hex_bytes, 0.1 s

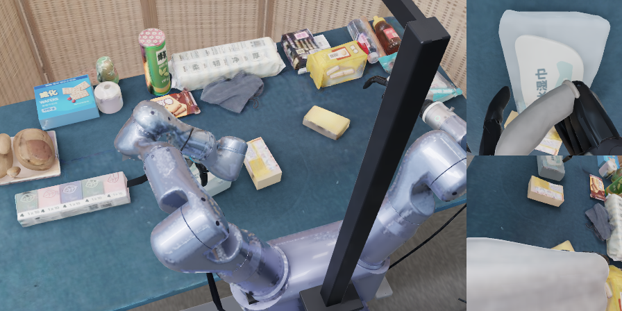R 355 1064 927, -73 68 -4, -40 -39 83, 97, tips -34 77 130, -50 160 130, -43 84 83, -61 79 76, -72 80 61. L -95 1200 819, 34 94 -6, -49 23 84, 92, tips 20 78 134, 31 158 140, 29 76 82, 46 81 73, 59 83 56. Camera 1258, 0 81 59, 100 0 0

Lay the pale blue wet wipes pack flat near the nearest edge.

80080080080080080000080080080080080080080080080080080080080080080081A7C785380E8037FC055800800800800800800800800800800800800800800800
